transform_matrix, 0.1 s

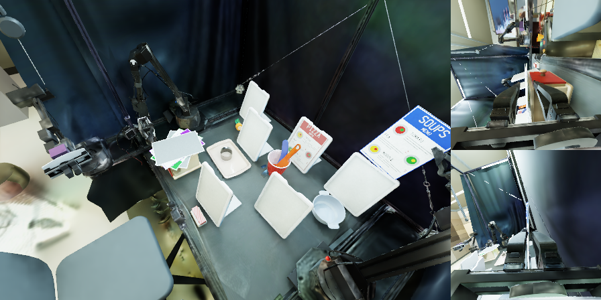R 386 -395 354, 15 91 38, 96 -4 -28, 1. L -242 338 119, -21 -98 0, 0 0 -100, 29. Camera -306 -332 772, 37 53 -77, 82 -58 0
right matrix: 0.237 0.960 0.147 0.386 -0.405 -0.040 0.914 -0.395 0.883 -0.276 0.379 0.354; gripper: 0.001
left matrix: -0.977 -0.003 -0.212 -0.242 0.212 0.003 -0.977 0.338 0.004 -1.000 -0.003 0.119; gripper: 0.029

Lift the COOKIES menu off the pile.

right matrix: 0.247 0.960 0.133 0.385 -0.354 -0.038 0.934 -0.390 0.902 -0.278 0.330 0.350; gripper: 0.000
left matrix: -0.976 -0.002 -0.218 -0.242 0.218 0.003 -0.976 0.338 0.003 -1.000 -0.003 0.119; gripper: 0.000
